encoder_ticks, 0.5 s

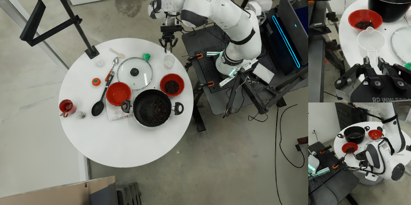R joints -17 44 -36 -126 63 103 1, 312 -223 89, 20 73 -65, 97 -25 3, 25. Camera 626 450 1430, -8 -26 -96, -95 31 0
1850,2546,1635,613,2761,3218,2057,25

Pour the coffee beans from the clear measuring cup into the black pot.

1830,2579,1646,643,2760,3206,2072,0
